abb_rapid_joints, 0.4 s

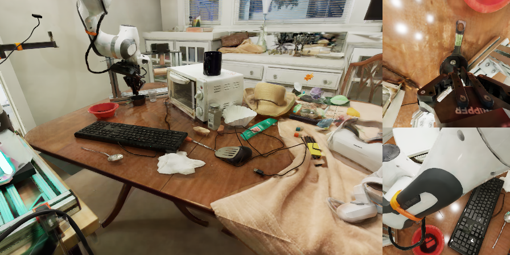R joints 11 47 15 -97 -5 153 9, 633 320 76, 8 20 -98, -28 95 17, 15. Camera 11 -654 417, 66 60 -46, 66 -75 -3
MoveAbsJ [11.2,47.5,15.1,-97.1,-5.2,153.1,9.0], vmax, fine, tool0;
g_MoveTo 15.5;

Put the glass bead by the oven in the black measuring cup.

MoveAbsJ [10.9,49.7,15.4,-94.8,-5.1,154.4,7.0], vmax, fine, tool0;
g_MoveTo 0.0;
